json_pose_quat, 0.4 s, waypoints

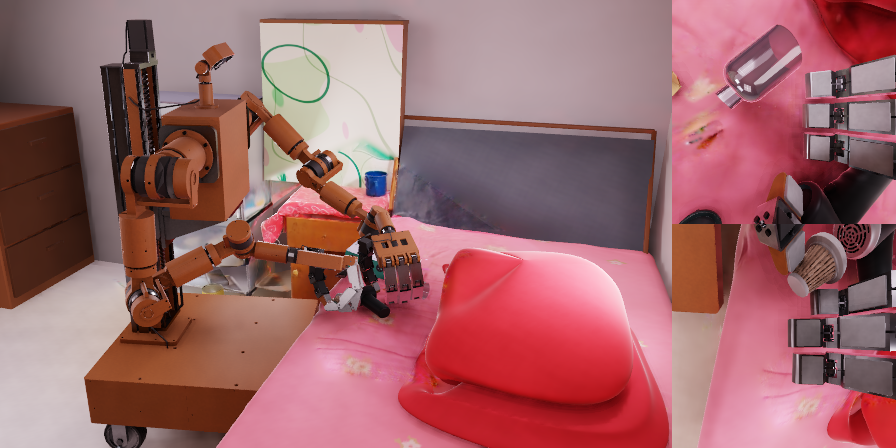R 389 -199 38, -19 -20 -96, -60 80 -4, 18, tips -137 -54 129, -138 -96 121, -91 -103 116, -71 -129 105. L 528 -89 27, -8 24 -97, 86 -47 -19, 35, tips -134 63 125, -131 103 125, -107 130 125, -83 154 113. Camera 570 -1773 860, -10 93 -34, 99 11 0
{"right": {"position": [0.389, -0.199, 0.038], "rotation": [0.124, 0.313, -0.939, 0.064], "gripper": 0.018, "thumb": [-0.137, -0.054, 0.129], "index": [-0.138, -0.096, 0.121], "middle": [-0.091, -0.103, 0.116], "ring": [-0.071, -0.129, 0.105]}, "left": {"position": [0.528, -0.089, 0.027], "rotation": [0.126, -0.856, -0.501, -0.024], "gripper": 0.035, "thumb": [-0.134, 0.063, 0.125], "index": [-0.131, 0.103, 0.125], "middle": [-0.107, 0.130, 0.125], "ring": [-0.083, 0.154, 0.113]}}

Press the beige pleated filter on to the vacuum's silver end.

{"right": {"position": [0.396, -0.192, 0.036], "rotation": [0.123, 0.314, -0.939, 0.065], "gripper": 0.017, "thumb": [-0.136, -0.055, 0.129], "index": [-0.138, -0.097, 0.123], "middle": [-0.092, -0.104, 0.117], "ring": [-0.071, -0.130, 0.105]}, "left": {"position": [0.528, -0.089, 0.028], "rotation": [0.129, -0.855, -0.501, -0.030], "gripper": 0.034, "thumb": [-0.133, 0.063, 0.125], "middle": [-0.106, 0.129, 0.124]}}
